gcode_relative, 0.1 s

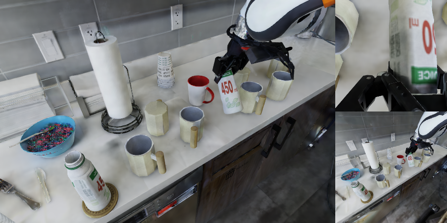R 594 49 167, 26 10 -96, 3 99 11, 55. Camera 187 505 521, 67 -36 -65, -51 -86 -5

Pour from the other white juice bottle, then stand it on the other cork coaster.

G91 G1 X-11.3 Y-7.8 Z3.6 A-0.8 B0.0 C0.9 S15.2
